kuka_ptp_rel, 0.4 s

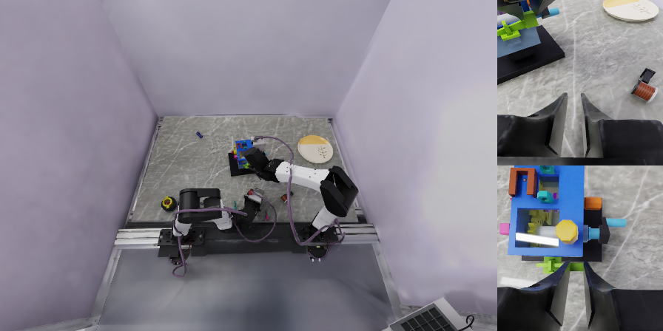R joints 50 94 62 -11 34 27, 328 -35 130, 81 11 -57, 14 -99 1, 19. L joints -83 112 31 73 -58 -8, 186 -50 73, 90 -42 -8, -42 -91 0, 19. Camera -196 22 937, 53 -3 -85, -2 -100 2

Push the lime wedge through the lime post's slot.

R: PTP_REL {A1 0.86, A2 0.98, A3 1.16, A4 -0.56, A5 0.80, A6 0.67}
R: GRIP(0.0)
L: GRIP(19.5)
